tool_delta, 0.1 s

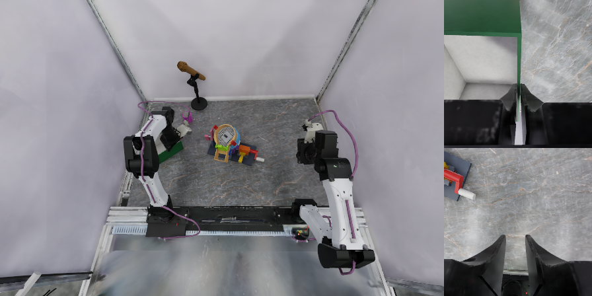R 301 733 382, -4 70 71, 100 -1 6, 27. L -325 888 510, -1 100 1, 60 1 -80, 3. Camera 971, -4 87 50, 100 5 0

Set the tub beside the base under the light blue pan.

R500500500500500500501 L507532474500500514497
